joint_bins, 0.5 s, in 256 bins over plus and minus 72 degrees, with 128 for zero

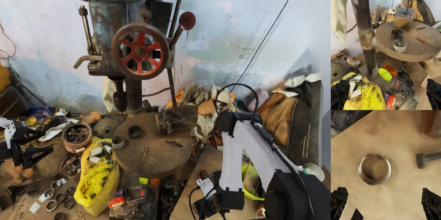R joints -9 194 62 61 -7 -27, 233 -261 -174, 33 5 -94, 33 -94 6, 91. L joints 40 149 75 -29 71 103, 361 335 131, 55 -78 -31, -82 -58 2, 94. Camera -80 -4 623, 77 -12 -63, -11 -99 6

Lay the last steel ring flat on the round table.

128 128 128 127 128 128 249 128 128 128 128 128 128 255
